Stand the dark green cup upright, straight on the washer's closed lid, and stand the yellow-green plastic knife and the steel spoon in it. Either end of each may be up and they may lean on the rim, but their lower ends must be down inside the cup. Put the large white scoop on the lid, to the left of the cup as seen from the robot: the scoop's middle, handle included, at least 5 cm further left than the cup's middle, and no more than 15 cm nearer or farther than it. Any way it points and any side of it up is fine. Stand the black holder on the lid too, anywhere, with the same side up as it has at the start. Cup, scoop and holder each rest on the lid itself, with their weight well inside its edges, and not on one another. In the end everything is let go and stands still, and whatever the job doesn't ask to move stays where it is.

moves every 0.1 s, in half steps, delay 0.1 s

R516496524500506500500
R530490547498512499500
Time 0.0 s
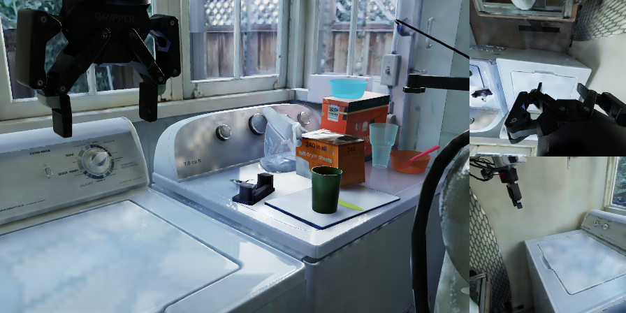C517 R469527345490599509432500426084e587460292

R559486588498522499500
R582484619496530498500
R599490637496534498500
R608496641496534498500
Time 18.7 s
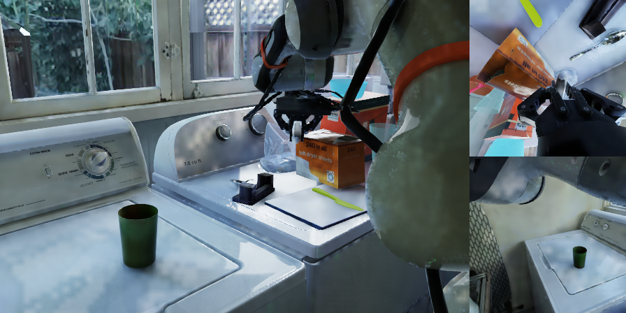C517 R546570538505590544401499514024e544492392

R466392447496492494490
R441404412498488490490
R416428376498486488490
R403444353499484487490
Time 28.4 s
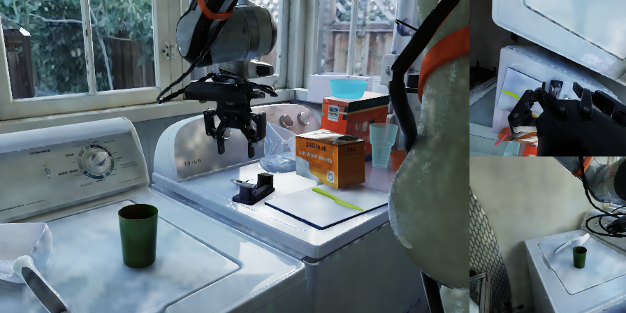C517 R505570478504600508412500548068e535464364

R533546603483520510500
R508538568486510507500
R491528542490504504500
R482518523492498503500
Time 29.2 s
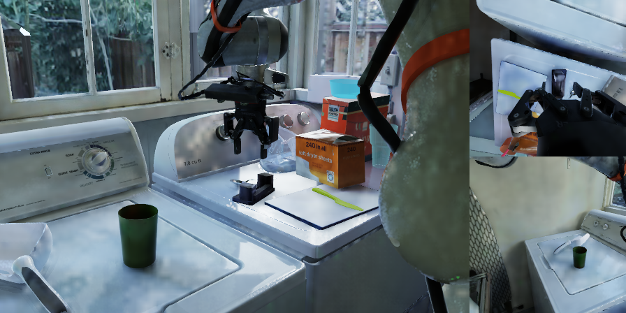C517 R510574491501600501418500557068e534475377

R491510505
R496506505
hold
hold
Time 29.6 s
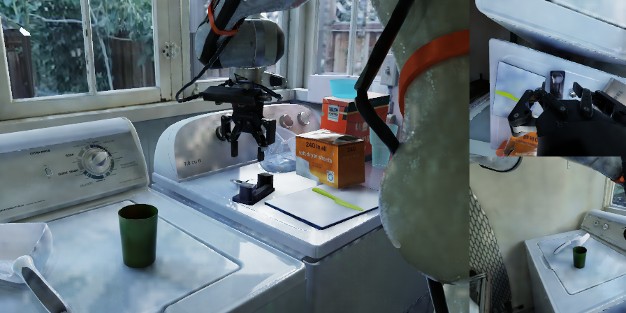C517 R508576491500600499417501555068e533477378

R503496499
R503496497
R503498497
R503498497
R502498496
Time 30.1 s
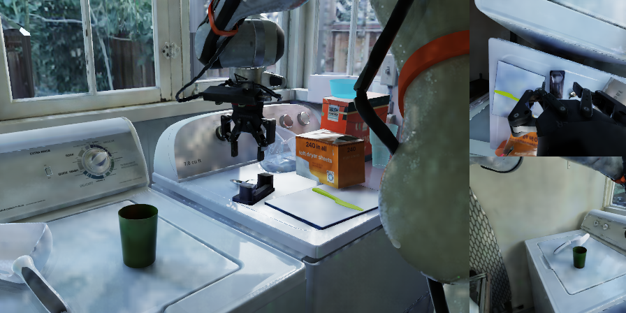C517 R509576492500600500417500555068e533477378

R500498496
R500498496
R500498496
R500498496
R500498496
R500498496
R500498496
R500498496
R500498496
R500500496
R502502496
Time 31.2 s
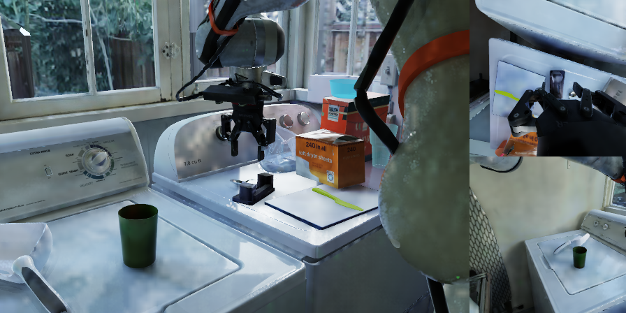C517 R509575492500600500417500555068e533477378

hold
hold
hold
hold
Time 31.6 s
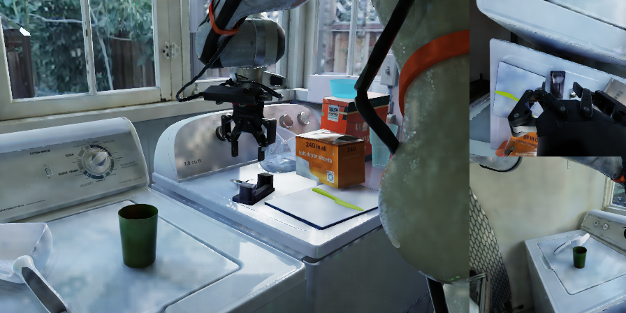C517 R509576491500600499417501555068e533477378

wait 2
R498528510502504501500
R497556516502510501500
R496590520502510501500
R495618526503510499500
R495618526503510499500
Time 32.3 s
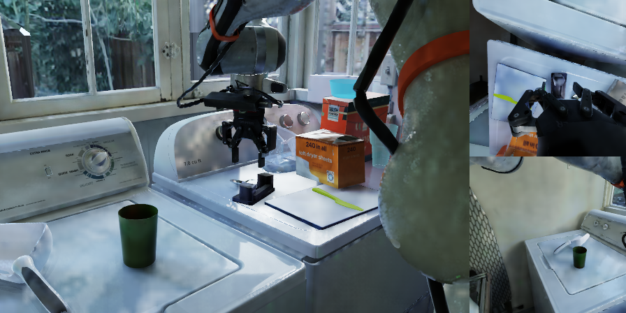C517 R509583490500600498418501557068e533479380

R495608526504508500500
R494574524504506500500
R494544524504506500500
R493522521506506500487
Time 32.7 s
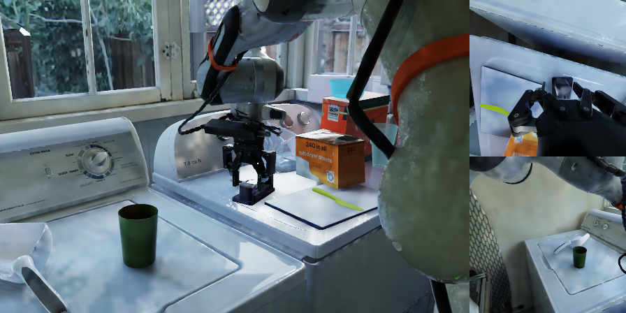C517 R509597491500600497418502558068e531484383

R493510523506506500487
R493510521506506500460
R494512519504506500460
R495512517504506500460
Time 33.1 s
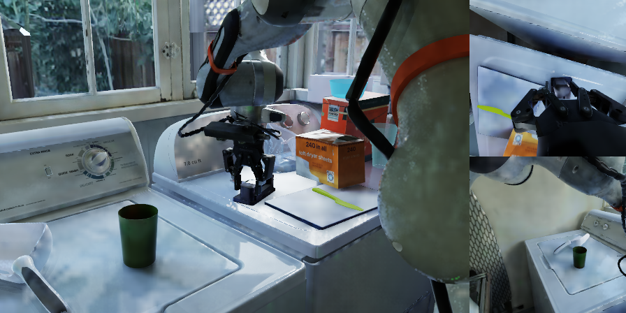C517 R509597491500600498418501558047e531484384

R495512517504506500460
R495512517504506500460
R496512516504504500460
R496512514503502499460
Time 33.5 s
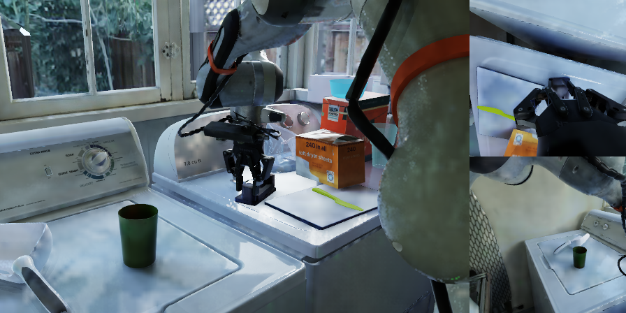C517 R509597492500600499419500559042e531485384

R497512512
R498512510
R499512508
R500510504
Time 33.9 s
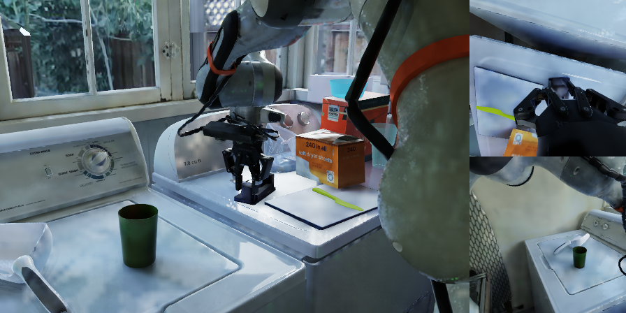C517 R508597493500600500420500560042e531485384

R502510501
R503510499
R496484494
R488456488498496499490
R456428464498488499490
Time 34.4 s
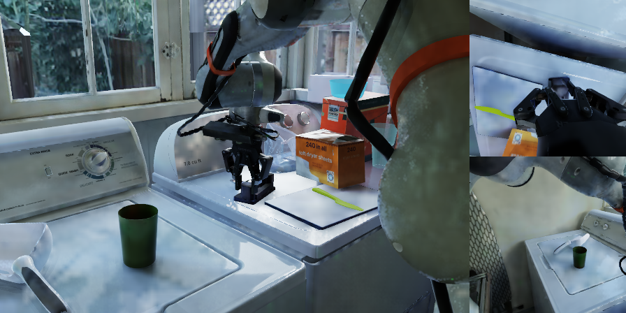C517 R508597494500600500420499560042e530485384

R425400440498482499490
R395390410498476499490
R384390384494470498490
R383408366493470495490
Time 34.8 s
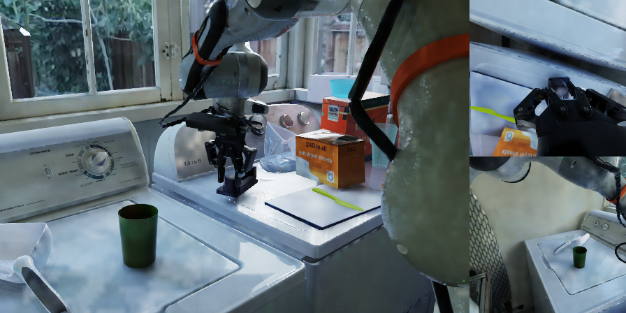C517 R491588489497600502415496552042e527481380

R388428359493470495490
R394446360494472493490
R398456361496472494490
R399462364496472494490
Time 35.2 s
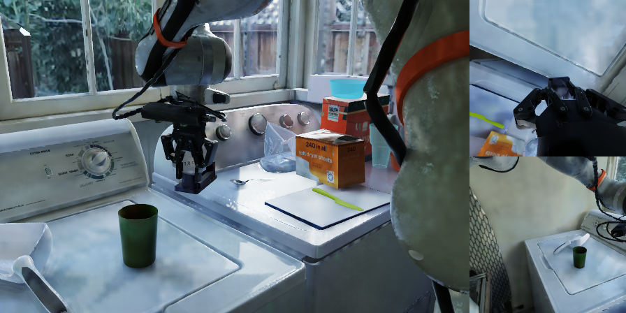C517 R468583472496600500408496539042e522476372

R398464370498472495490
R399468375500472496490
R399472379500472494490
R398486386502472494490
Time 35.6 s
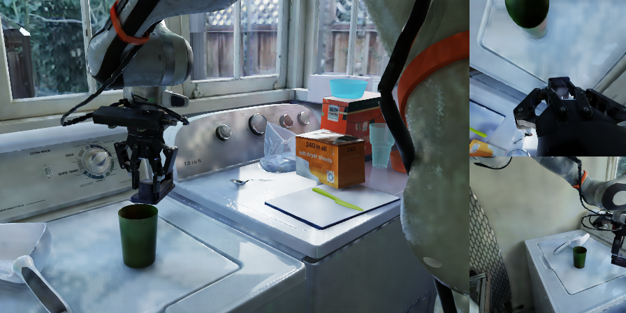C517 R447582454496600497403496526042e517474366

R401498391502472494490
R426522417504478495490
R452544443504484495490
R487552475504490495490
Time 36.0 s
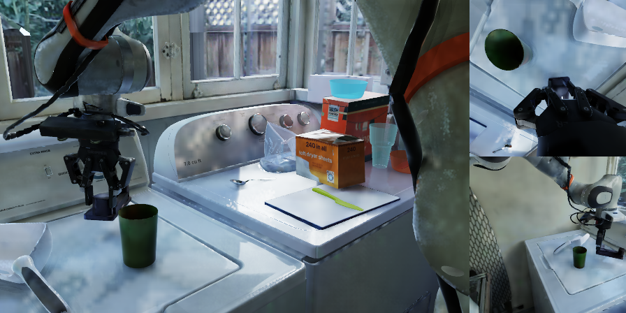C517 R431586439496600496401496514042e512475363

R509548495504494495490
R518528503504496495490
R520508504504496495490
R521498502504496495490
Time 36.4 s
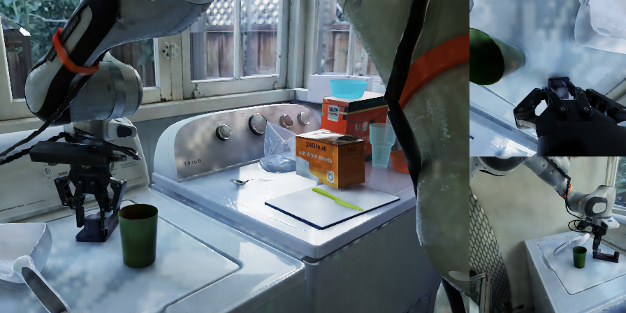C517 R429594438496600496401496513042e510478364

R521502502504496495490
R521502502504496495490
R521502502504496495490
R521502502504496495490
R521502502504496495490
R522502500502496494490
R520502500502496494490
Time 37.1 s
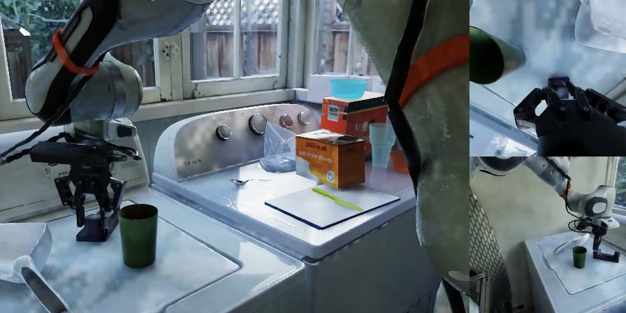C517 R429594439496600497401496513042e510478364

R520502498
R519502497
R519502497
R519500497502498496526
